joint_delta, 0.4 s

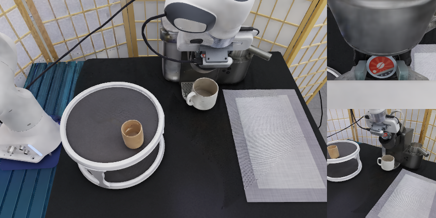R joints 9 9 -4 -117 30 125 124, 578 117 281, 1 40 -92, 100 -3 0, 49. Camera 408 -444 785, 3 58 -81, 100 -5 0

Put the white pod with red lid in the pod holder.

R502503497508499494504499
